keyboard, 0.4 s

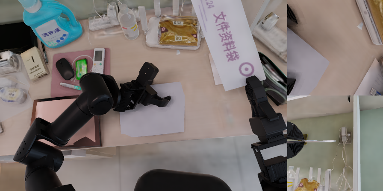R 211 612 218, -26 -21 94, -5 98 20, 2. L -44 882 295, 50 80 34, 67 -11 -73, 94. Camera 882, -13 95 30, 99 13 0

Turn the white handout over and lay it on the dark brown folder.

R> x2 L> d4 s22
